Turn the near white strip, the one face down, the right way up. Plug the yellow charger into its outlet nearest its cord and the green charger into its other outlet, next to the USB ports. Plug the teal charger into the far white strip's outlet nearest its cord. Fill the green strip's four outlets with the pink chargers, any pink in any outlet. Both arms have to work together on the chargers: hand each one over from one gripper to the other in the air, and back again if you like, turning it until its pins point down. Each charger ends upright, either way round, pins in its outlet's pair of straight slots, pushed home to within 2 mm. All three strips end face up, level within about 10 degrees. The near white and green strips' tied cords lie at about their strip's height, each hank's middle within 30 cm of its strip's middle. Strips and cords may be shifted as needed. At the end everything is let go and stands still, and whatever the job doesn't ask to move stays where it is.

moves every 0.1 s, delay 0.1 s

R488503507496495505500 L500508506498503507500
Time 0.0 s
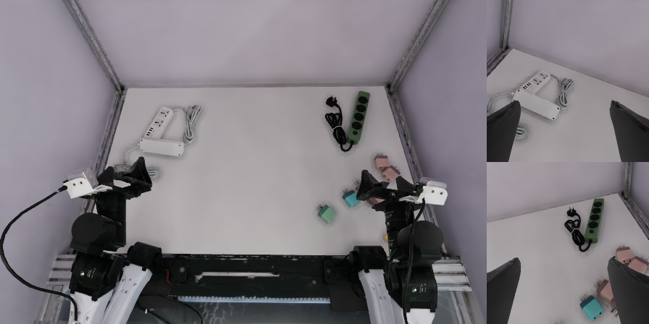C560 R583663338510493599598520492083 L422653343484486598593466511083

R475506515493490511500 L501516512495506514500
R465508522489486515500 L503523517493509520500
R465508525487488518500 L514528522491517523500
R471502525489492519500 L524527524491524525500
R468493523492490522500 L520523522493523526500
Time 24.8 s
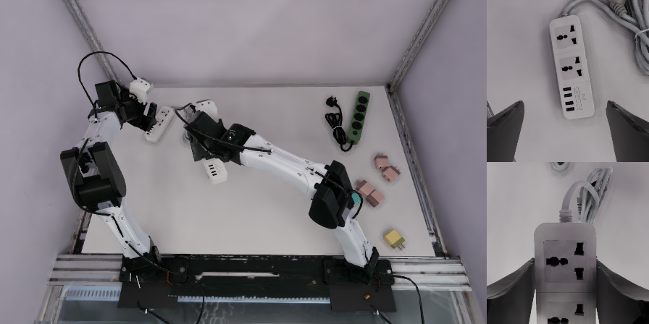C560 R467691376465568564592511538049 L407707421526565572587516454076

R513520500500500487490 L499528494485489494500
R511519500500500488490 L500525494487491496500
R510520499499500489490 L500522496489492497500
R507516498499500492490 L501520497490494497500
R504508497499500495490 L501519497491494497500
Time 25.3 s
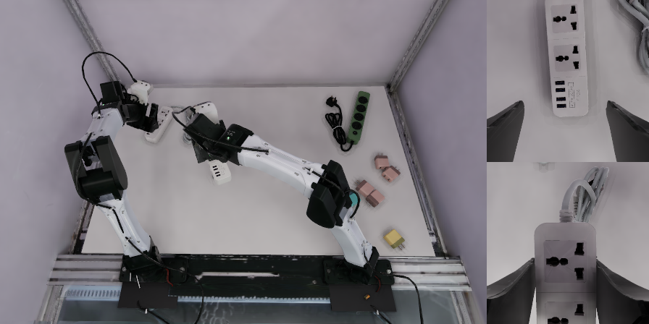C560 R470695377472571565593502538049 L407715421523572565592506461076

R501500497 L500519497491494497500
R499497497 L500518497491495498500
R498497499 L500516498492496498500
R498499499 L501513497493497499500
L501511497495497499500
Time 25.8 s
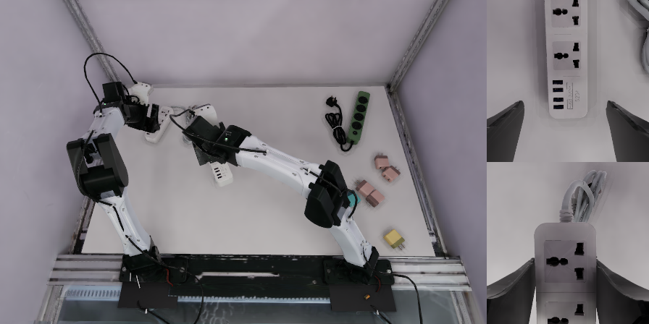C560 R471696376474572564593499538049 L406718421522575562594502465076

L501509497495498500500
L501509497495498500500
L501509497495498500500
L501508498496498499500
L501507498497499499500
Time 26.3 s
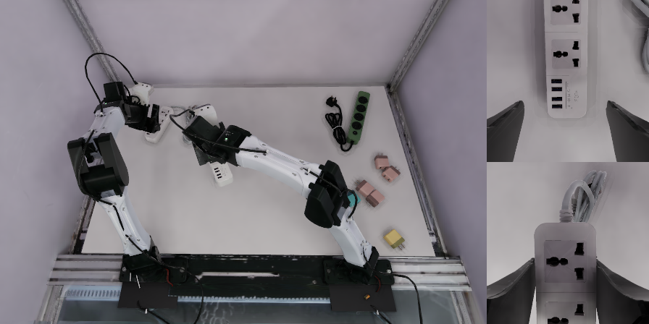C560 R471696376474572564593499538049 L407719420521576561594501466076

L500504499
hold
L499498501
L499498501
hold
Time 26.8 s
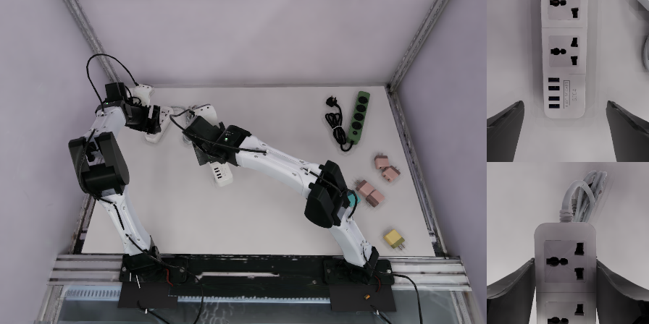C560 R471696376474572564593499538049 L407720420521578559594499467076

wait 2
R491510494 L500508505501500501500
R482521488500500501490 L501517510502500501500
R482522488 L501518511
R478534485500500500490 L502523513
R479542484 L503523513
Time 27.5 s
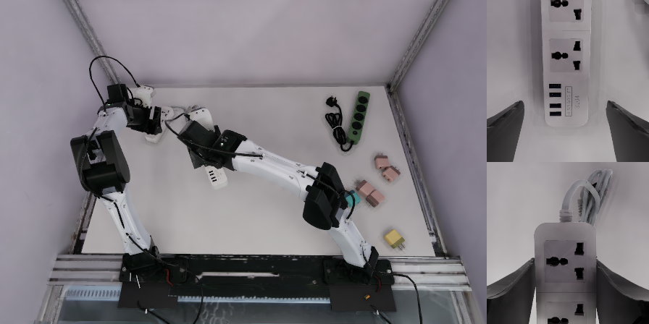C560 R465697373471570565592502539049 L407724421521578559594499467076

R486539489 L503518511
R484542488 L504519511502501500500
R484542487499502498490 L505518511501501500500
R490536491499502498490 L504515509
R489542490499502497490 L503508508
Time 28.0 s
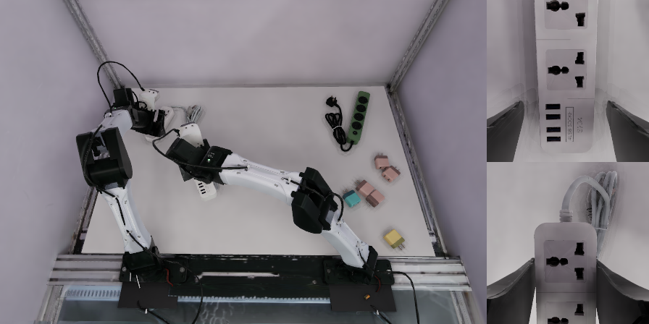C560 R456706368469569566592503540049 L408732424522579558594499466076

R489547489499502496490 L502499508
R489553489499502496490 L500496508503500501460
R489559488498502495490 L500496507503500501460
R493558490498502495490 L501497506503500501460
R497556493498502495490 L501498505503500500460
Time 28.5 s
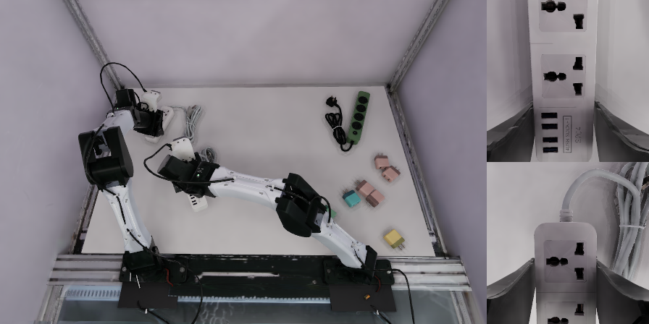C560 R448718364468568566591504540049 L409734424522579557594498466048

R502548497498502495490 L501498505502500500460
R506543499498502496490 L500498504502500500460
R509535499498502495490 L500498503
R511530498498502494490 L500499502
R512526498498502494490 L495492491501497500490
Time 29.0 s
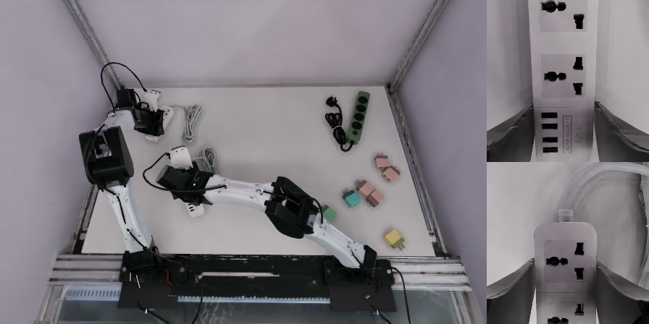C560 R445727363467567567592506540049 L409734425522578558594499466049

R513525497497501493490 L491486479501495500490
R513525497497501493490 L486487464500491500490
R514525497497501493490 L483487451499489500490
R513525497497501493490 L479487452499488500490
R511520497498501494490 L475487454500487501490
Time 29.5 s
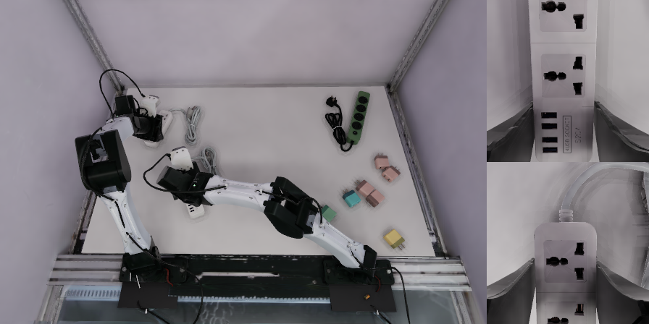C560 R446729363468567567592505539049 L408734417519578559596499471048

R508511499498501496490 L474488456501487501490
R506503500 L476488457502488501490
R503497501 L477488460502488501490
R503497500 L480488466502489502490
R503497500 L483488472502491502490
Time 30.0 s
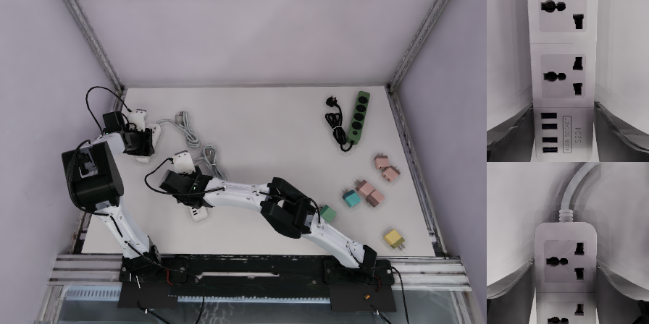C560 R448734362471570566592502538049 L401733401512579560599498484048

R502497500 L485488477503493502490
R502497500 L486489480503494502490
R502497500 L487489484503494502490
R501497500 L489491487502495502490
R501497499 L490493490502496502490
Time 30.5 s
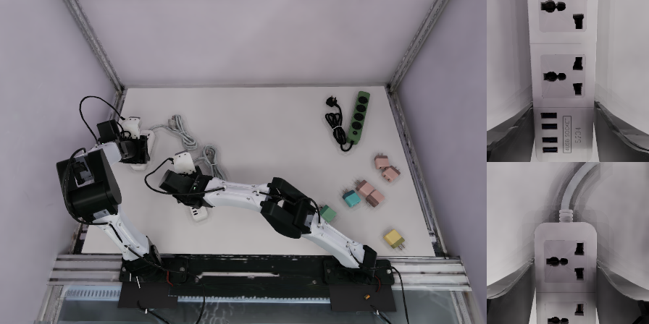C560 R448734362472570566592502538049 L399734394507579561600498490048

R500497499 L491496490502496501490
R500497499 L491498489502496501490
R499497500 L491501488501496501490
R499497500 L491501488500497501490
R499497500 L492501488
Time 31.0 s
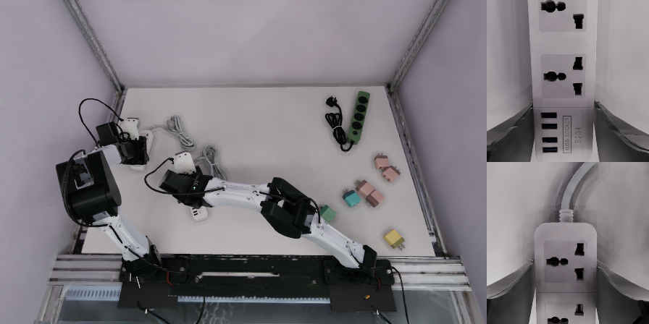C560 R448734362473570566593501538049 L398733394506577563600499492048

R498497499 L493501488
R498497499 L494501488
R498497500 L494501487
R498497500 L495501488
R498498500 L496501490
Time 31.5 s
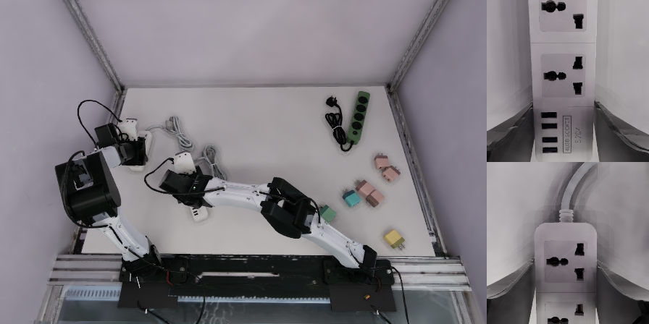C560 R449734362473570566593501538049 L396733393504577564600500494048

R498498500 L499500494
R498498500 L502500497
R498498500 L502500497
R498498500 L502500497
R498498500 L502500498
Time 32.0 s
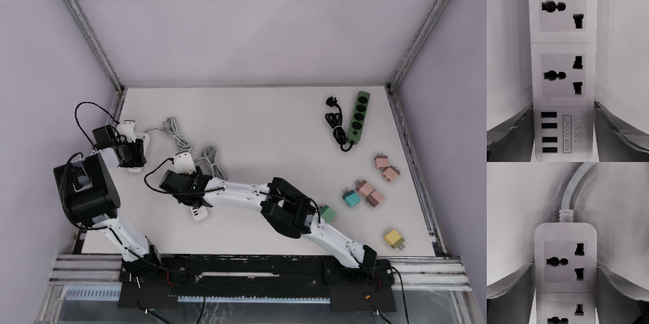C560 R449734362473571566593501538049 L395733391503577563600500495048

R498498500 L502501499
R498498500
R498498500
R498498500
R498498501
R499498501
R499498501
R499498500
R499498501
R499498501
R499498501
R499498501
R499498501
R499498501501500501531 L500501500500500500523
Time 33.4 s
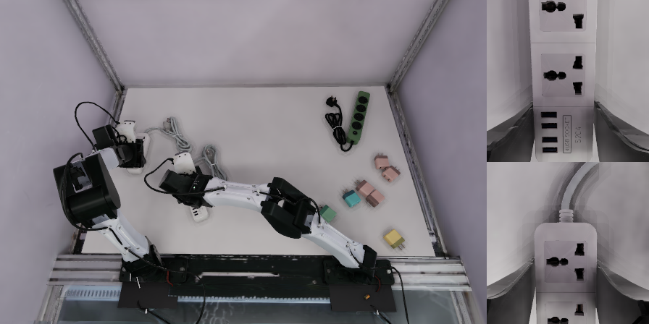C560 R448734362472571565592501538049 L395733391503578563600500495048

R499498501501500501531 L500501500500500500523
R499498501501500501529 L500501500500500500522
hold
R501503501
R502506500
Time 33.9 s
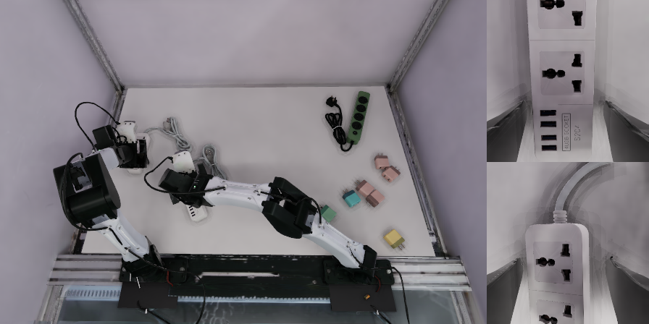C560 R448732362471570565592503538078 L396734390504578562600500495070

R503506500 L499499502
R505491495 L499485497
R506475490 L499470492
R519460492499503499491 L501451488498498500484
R532449495498507499491 L501435487496497500484
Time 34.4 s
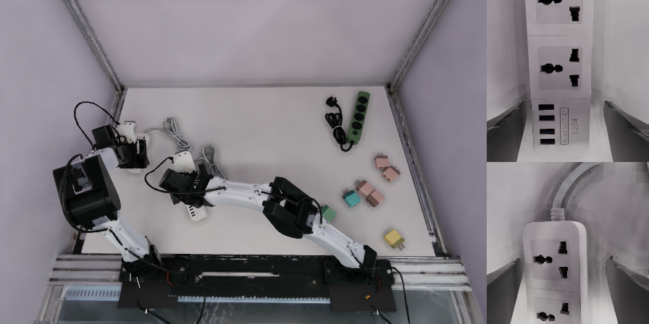C560 R449730362471570565592502539077 L396731389504579561600499495069

R542457502498508499492 L509440487494495500482
R548472511497510498500 L519454483492495499493
R551489517497510497500 L529472475489494498495
R540504516496509496500 L527485477489495497500
R538507514496508496500 L526485480491494498500
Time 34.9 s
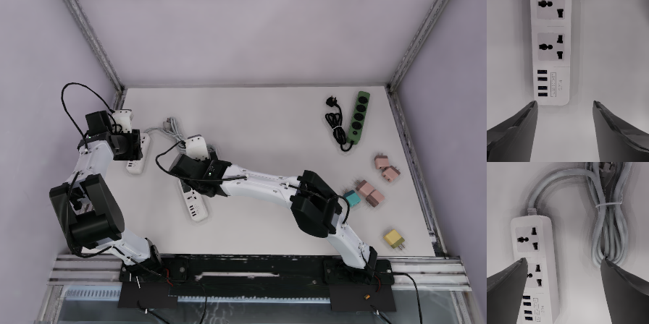C560 R462713364474570567595504532069 L401714384501582557600501497049

R536502513496506498500 L526483482494493499500
R540497512496506498500 L532480482495492499500
R529493510497505500500 L527482486497494499500
R530491515498505501500 L526484484496493499500
R533496514497505500500 L526487482494492499500
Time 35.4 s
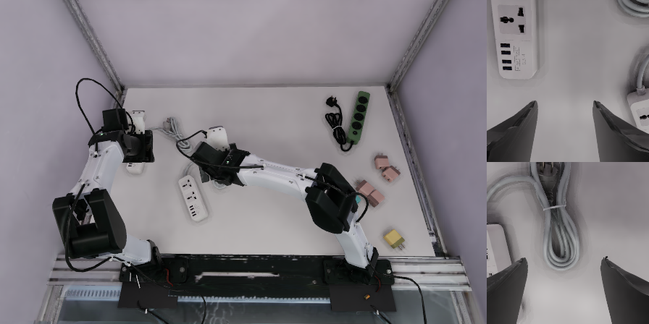C560 R476711370482572567597503523069 L413709378500586551600500499049

R540501514496505498500 L531487479493491500500
R529501511496503499500 L526487484495493499500
R530500514497503499500 L525485484496492500500
R531501513497503499500 L524483484496491500500
R537502514496504499500 L530481483495491500500
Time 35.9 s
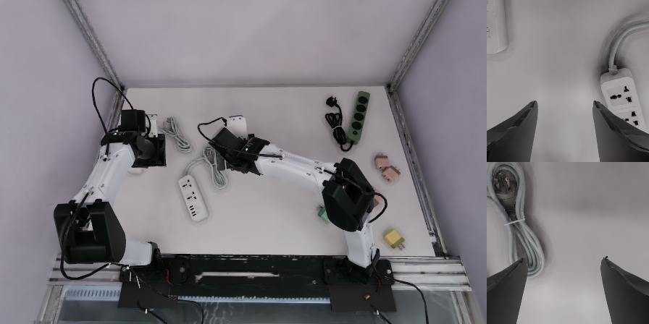C560 R490709376487573567599503516069 L424707371498590544600500503049

R528502511497502500500 L526482487497493500500
R529501514497503500500 L524482486496492500500
R530502515497503500500 L524483483496491500500
R535504516497503499500 L530482481495491500500
R527505511497502499500 L525484485496492500500
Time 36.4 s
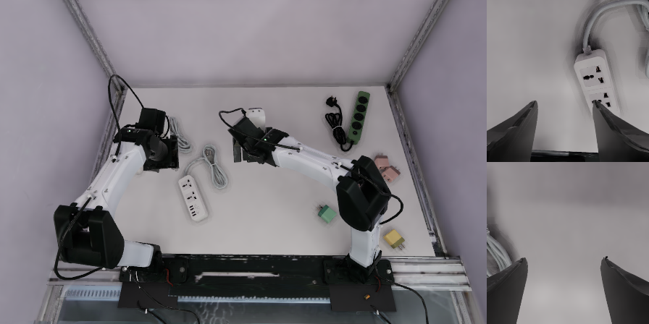C560 R503708382491575566599503510069 L435704366497592538600501507049

R530505514497503500500 L512487490498492500500
R529505515497503500500 L500491495499492501500
R534507516496503500500 L495493498500494501500
R527506513497502500500 L496493500500495501500
R529506514497502500500 L497493501501496501500
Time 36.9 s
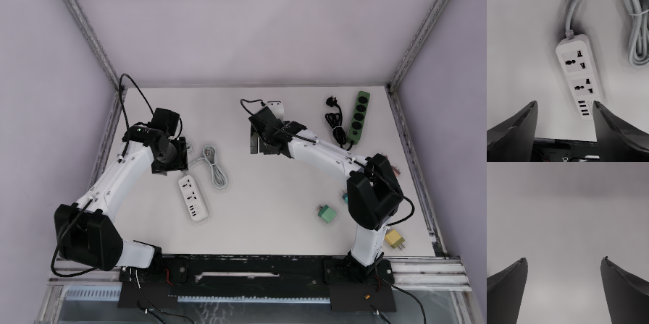C560 R517708389496576564600503503069 L441702362496594535600501510049

R529507514497502500500 L497492501501497501500
R533508516497502500500 L497493502
R526508513497502500500 L498495501
R529507514497502500500 L499498500
R528507514497502500500
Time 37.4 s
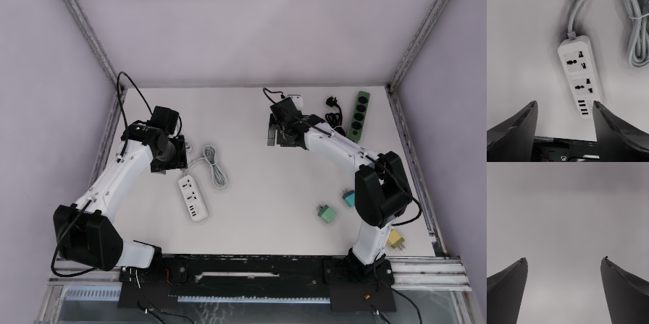C560 R532709395501578563600503496069 L440700362494593536599501512049

R533507516497502501500
R527507514497502501500
R529508515497503500500
R528509515497502500500
R531509518496502500500
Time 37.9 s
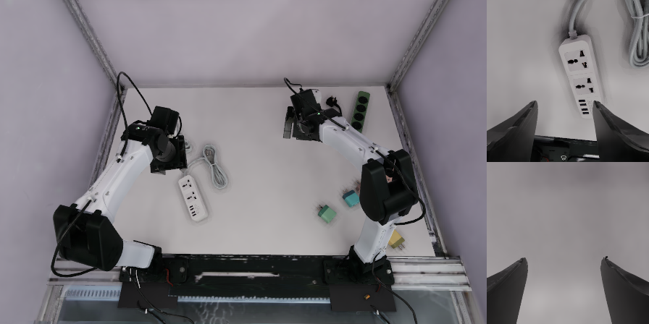C560 R545709400504578562599503490069 L440700362494593535599502513049

R524509516497501501500
R527510519497502501500
R526511521496502501500
R530511525496502501500
R523511522496502501500
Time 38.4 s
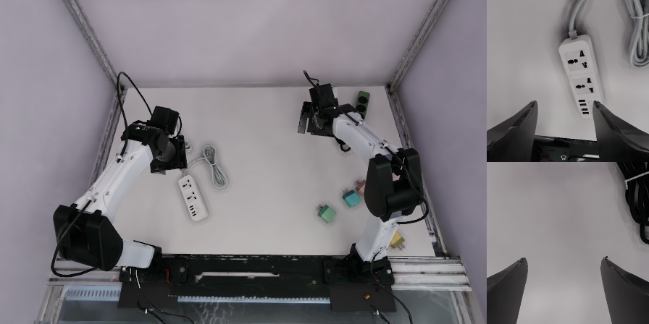C560 R558709405507579561599503485069 L440700362494593535599502513049

R527513520496502500500
R527514519495502500500
R531514522495502500500
R525514519495502501500
R529515518494503501500
